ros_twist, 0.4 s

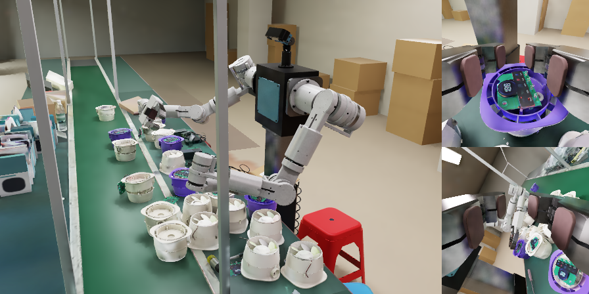R 550 -224 362, 0 100 0, 51 0 -86, 46. L 174 172 151, -84 -46 -31, -47 88 -5, 42. Camera 901 1618 908, -32 -88 -34, -94 34 0

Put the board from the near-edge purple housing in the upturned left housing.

right_twist: {linear: {x: 0.000, y: 0.000, z: 0.000}, angular: {x: 0.00, y: 0.00, z: 0.00}}
right_gripper: {position: 0.046}
left_twist: {linear: {x: -0.009, y: 0.013, z: -0.056}, angular: {x: -0.01, y: -0.01, z: 0.01}}
left_gripper: {position: 0.046}
